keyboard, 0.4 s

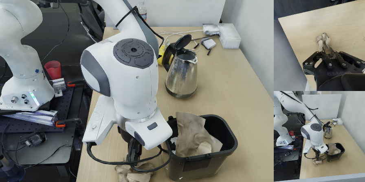R -2 551 312, 0 100 0, 17 0 99, 27. Camera 656, 0 69 72, 100 0 0

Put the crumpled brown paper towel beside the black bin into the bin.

> f27 w1 e1 z40
